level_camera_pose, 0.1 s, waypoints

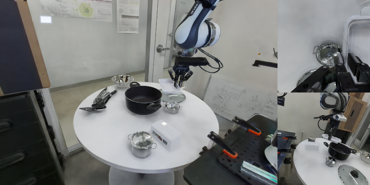R 220 293 679, -2 100 3, -100 -2 -2, 12. Camera 509, 1 45 89, 100 -2 0
R555573420498600503400498498012

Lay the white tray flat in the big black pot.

R542579432500600500403500474000
